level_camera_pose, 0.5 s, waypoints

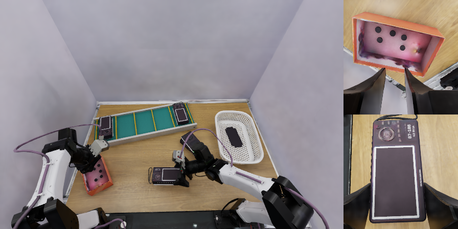R 11 791 252, -88 47 -3, 4 14 99, 76. L -394 748 280, 17 96 24, 69 6 -72, 29. Camera 887, 0 78 62, 100 1 0
R503698313412547497504514599076 L402687320517596524569506428029

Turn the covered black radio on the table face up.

R503712309413545479477502597061 L399695315515598510560499420028
